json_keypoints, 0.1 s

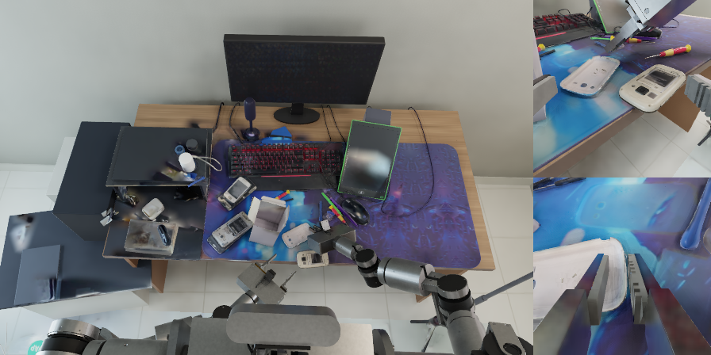R 509 -120 34, 57 47 -67, 44 -87 -23, 13. L 355 -12 77, 74 -62 -25, -64 -77 0, 78. Camera -44 12 1402, 48 3 -87, 4 -100 -1
{"right": {"points": [440.3, -175.7, 114.4, 502.0, -105.5, 37.4, 516.3, -133.8, 29.9]}, "left": {"points": [265.7, 62.6, 106.0, 323.3, -49.8, 76.5, 386.3, 25.3, 76.5]}}

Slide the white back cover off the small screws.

{"right": {"points": [440.2, -174.2, 112.6, 503.5, -105.6, 35.5, 516.7, -133.2, 28.3]}, "left": {"points": [265.8, 62.7, 105.9, 323.5, -49.6, 76.5, 386.4, 25.4, 76.5]}}
